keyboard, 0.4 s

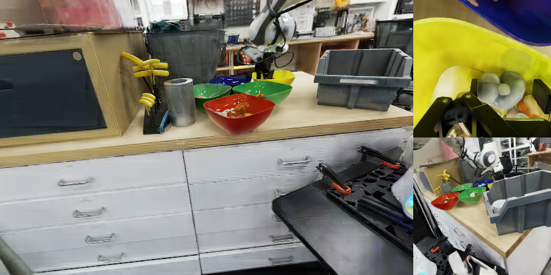R 263 272 1048, -7 98 19, -27 -21 94, 67. Camera 309, -4 48 88, 100 8 0

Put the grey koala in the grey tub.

> x5
